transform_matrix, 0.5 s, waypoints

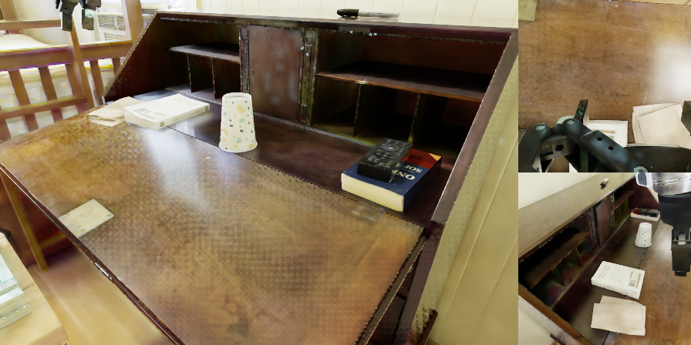R 373 158 231, -27 -11 -96, -11 99 -8, 88. Camera 66 -669 302, 65 59 -48, 68 -74 0
matrix: -0.958 -0.113 -0.265 0.373 -0.086 0.990 -0.111 0.158 0.275 -0.084 -0.958 0.231; gripper: 0.088

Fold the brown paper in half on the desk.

matrix: -0.900 -0.387 -0.201 0.408 -0.370 0.922 -0.119 0.183 0.231 -0.033 -0.972 0.201; gripper: 0.050
